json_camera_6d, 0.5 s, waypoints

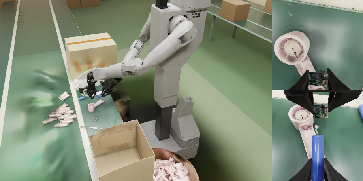R -293 41 2106, -65 75 9, -47 -50 73, 19. L -385 60 2064, -11 85 51, -47 -50 73, 27. Base. Camera 1307, 0 -83 -56
{"right": {"position": [-0.293, 0.041, 2.106], "rotation": [-0.595, -0.429, -0.679, -0.471, -0.499, 0.728], "gripper": 0.019}, "left": {"position": [-0.385, 0.060, 2.064], "rotation": [-0.878, 0.160, -0.452, -0.467, -0.501, 0.729], "gripper": 0.027}, "base": [0.000, 0.000, 0.000]}

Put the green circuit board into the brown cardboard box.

{"right": {"position": [-0.305, 0.037, 2.112], "rotation": [-0.594, -0.430, -0.679, -0.475, -0.494, 0.728], "gripper": 0.000}, "left": {"position": [-0.365, 0.050, 2.053], "rotation": [-0.889, 0.168, -0.425, -0.448, -0.508, 0.736], "gripper": 0.000}, "base": [0.000, 0.000, 0.000]}
